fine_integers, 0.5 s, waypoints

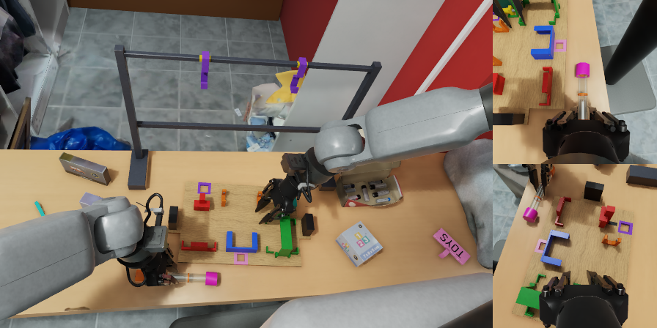R 385 18 41, -4 37 -93, 99 11 0, 34. L 264 235 14, -6 -37 -93, -99 16 0, 21. Camera 15 232 873, 53 -20 -83, -16 -98 14
38471,1751,4135,-18914,-21068,-3659,3421,26364,23506,1413,18315,-21513,3555,2077

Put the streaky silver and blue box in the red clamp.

38451,1787,4018,-18914,-21064,-3665,3440,26430,23900,2013,18350,-21522,3561,3577
